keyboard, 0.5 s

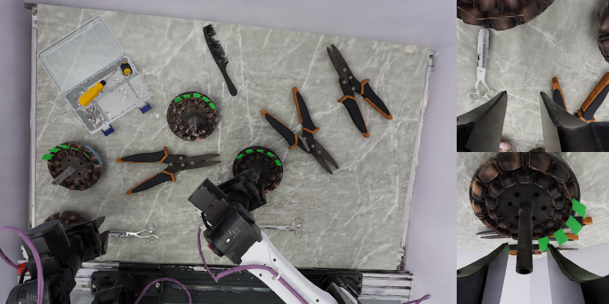R 121 696 -149, 24 95 17, -54 -1 84, 42. L -269 708 -268, -14 99 5, -19 -8 98, 36. Camera 804, 8 99 -11, 100 -8 0

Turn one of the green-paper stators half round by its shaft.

R> x42 L> a59 r48 w72 i5 q20 l9 z14
